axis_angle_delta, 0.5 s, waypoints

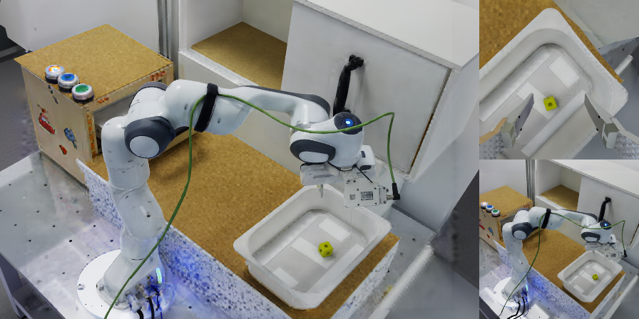R 404 -403 209, 26 8 -96, 70 -70 13, 67. Camera -614 -868 1264, 58 47 -66, 67 -74 6

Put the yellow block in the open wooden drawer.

position: -4.1 -3.8 -12.6; rotation: -0.30 0.63 0.71 23.0; gripper: 6.5
